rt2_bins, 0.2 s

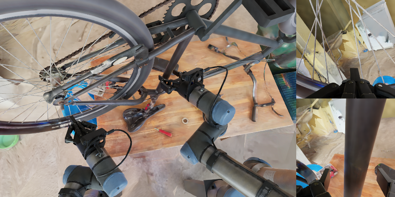R 529 -64 426, 74 52 -42, 46 -85 -24, 72. L 349 322 440, 80 58 -14, 46 -75 -49, 0. Camera 143 40 1168, 35 -2 -94, -6 -100 0

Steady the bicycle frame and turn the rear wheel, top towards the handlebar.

0 128 128 127 128 130 128 109 128 128 128 128 128 128 254
